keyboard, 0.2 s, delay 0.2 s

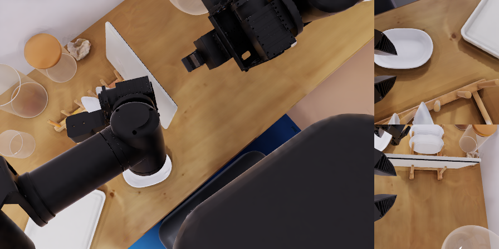R 17 646 229, -36 93 11, 76 22 61, 27. L -109 824 69, 0 95 -30, -27 29 92, 31. Camera 887, 0 99 15, 100 0 0

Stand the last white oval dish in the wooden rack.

L> f8 s3
